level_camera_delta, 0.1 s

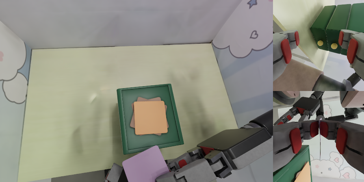R 93 348 -128, -90 9 -42, -13 -99 7, 9. L -17 538 -149, 41 44 80, 20 -90 39, 106. Camera 629, 11 95 28, 99 -12 0

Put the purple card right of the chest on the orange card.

R501487523501497484499 L501502497499500500499
